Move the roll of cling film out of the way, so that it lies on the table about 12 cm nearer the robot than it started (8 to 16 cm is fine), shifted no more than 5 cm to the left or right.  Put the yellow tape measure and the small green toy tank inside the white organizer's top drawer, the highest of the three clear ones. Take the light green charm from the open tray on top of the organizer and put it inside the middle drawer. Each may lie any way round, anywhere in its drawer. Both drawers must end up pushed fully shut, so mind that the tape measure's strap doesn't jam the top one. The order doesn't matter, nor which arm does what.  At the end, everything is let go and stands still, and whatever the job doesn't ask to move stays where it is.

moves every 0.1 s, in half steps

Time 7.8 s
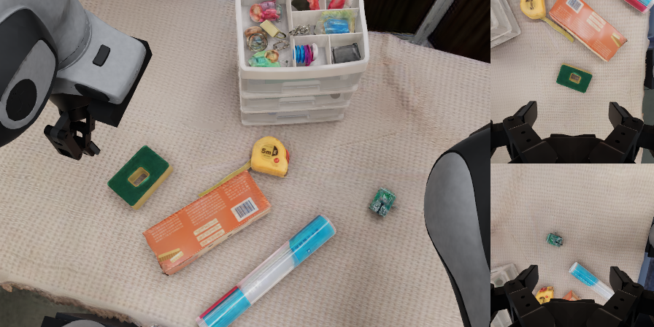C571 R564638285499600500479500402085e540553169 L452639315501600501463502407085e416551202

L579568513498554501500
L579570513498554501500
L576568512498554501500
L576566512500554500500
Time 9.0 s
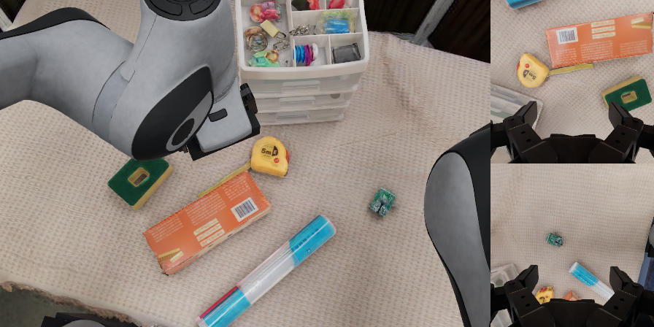C571 R564638285499600500479500402085e540553169 L485664320500600501407500463085e426545233

L581562521498556501500
L581562521498556501500
L579562521498556501500
L579562523500554500500
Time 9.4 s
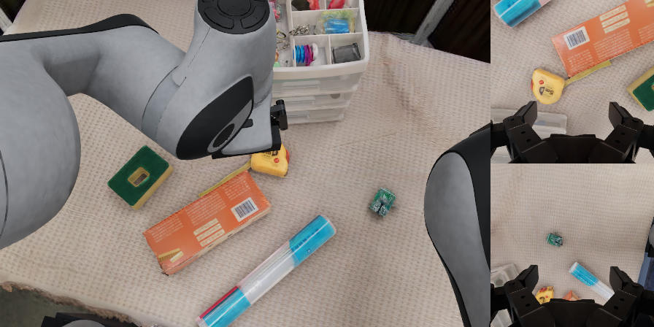C571 R564638285499600500479500402085e540553169 L496672321500600500401500489085e434546243

L579566523500554500500
L575564522501552502500
L557552519501540502500
L540552516501528502500
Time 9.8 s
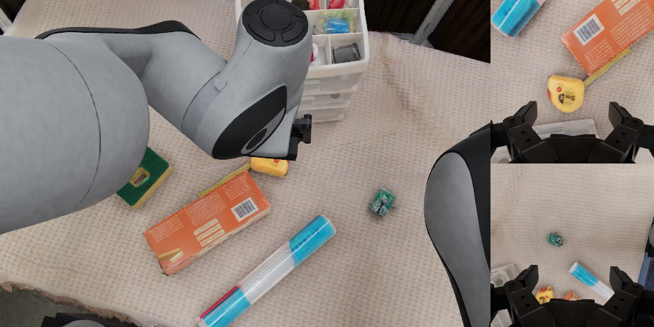C571 R564638285499600500479500402085e540553169 L506680323500600499401500512085e442549252

L525550514501518502500
L516548512502514499500
L511544509502512499500
L510538507502510499500
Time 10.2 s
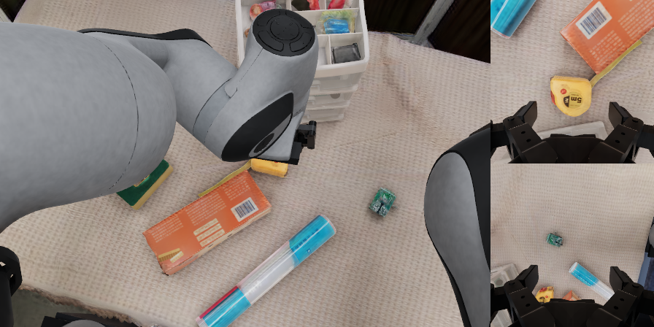C571 R564638285499600500479500402085e540553169 L508686324500600499401500517085e445551257

L510532505502508501500
L510528505502508501500
L510526505502508499500
L510526505502506499500
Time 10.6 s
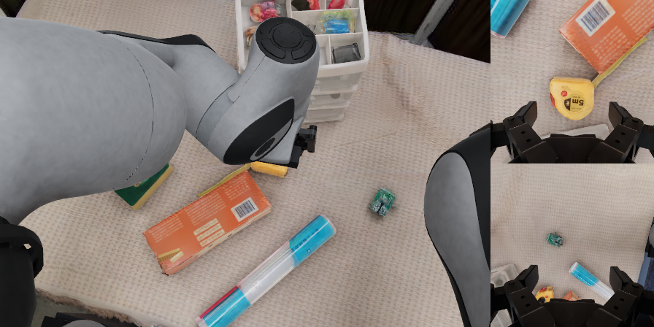C571 R564638285499600500479500402085e540553169 L509690324500600499402500519085e447552259

L509524504500506500500
L507518504
L507514504
L505508505
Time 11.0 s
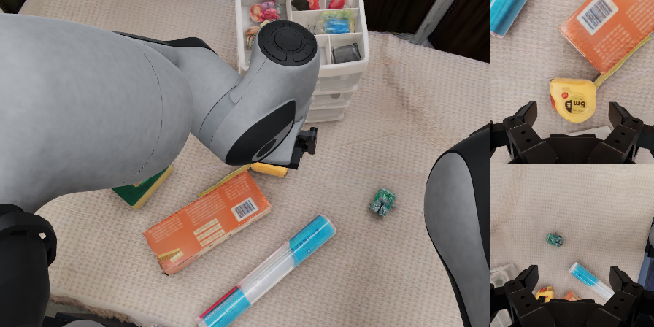C571 R564638285499600500479500402085e540553169 L509692324500600499402500520085e448553261

L505506505
L503506503
L503506503
L503506503
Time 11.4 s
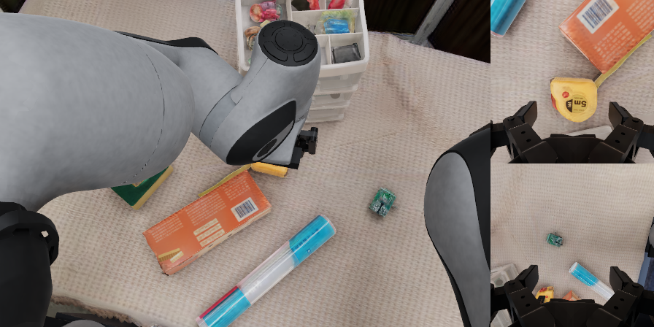C571 R564638285499600500479500402085e540553169 L510692324500600499402500521085e448553261

L502506501
L501504502
hold
hold
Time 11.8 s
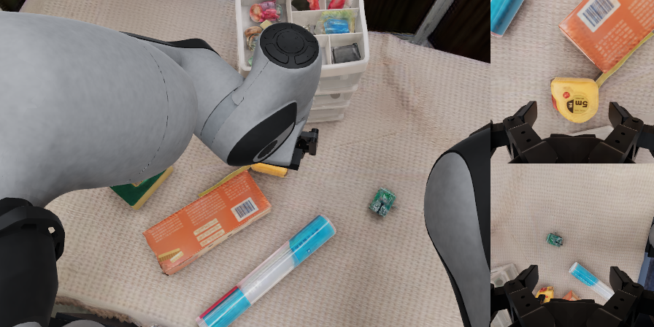C571 R564638285499600500479500402085e540553169 L510693325500600499402500522085e449554262

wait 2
L494522502
L490542503500502500500
L490544501
L490550501
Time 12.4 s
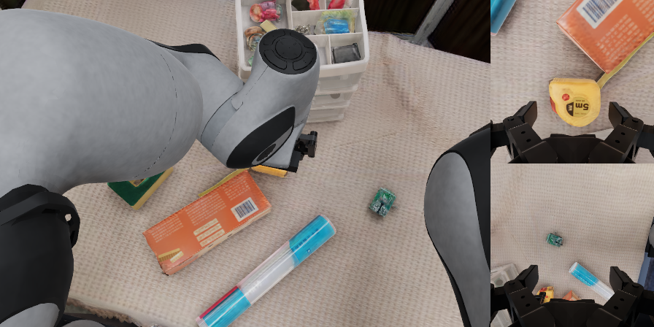C571 R564638285499600500479500402085e540553169 L510697325500600500403500523085e451555264

L490546501
L492542500
L492530502
L493524504
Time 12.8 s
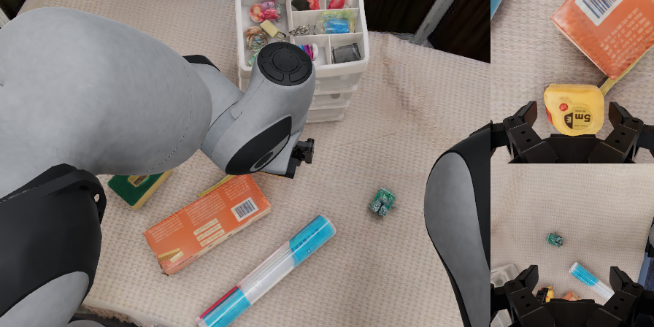C571 R564638285499600500479500402085e540553169 L510703324500600499403500523085e453557268

L493520504
L493518506
L493520506
L493522506
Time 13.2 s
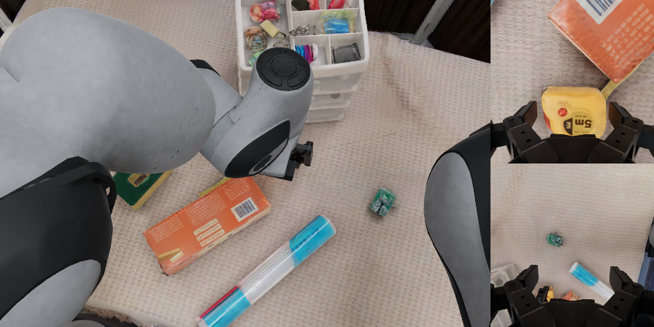C571 R564638285499600500479500402085e540553169 L510705324500600499403500524085e454559269

L493522506
L493516506
L496510507
L496504507
